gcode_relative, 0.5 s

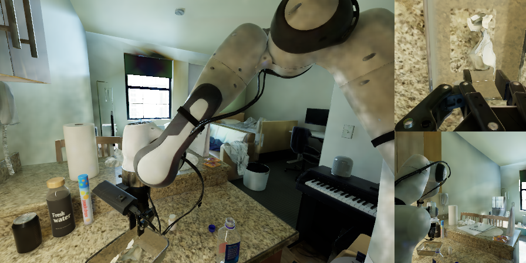R 461 406 132, 4 6 -100, 87 49 7, 37. Camera -10 465 540, 85 -49 -19, -49 -87 3

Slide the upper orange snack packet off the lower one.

G91 G1 X62.4 Y-110.6 Z74.3 A-6.3 B-7.4 C12.1 S29.7
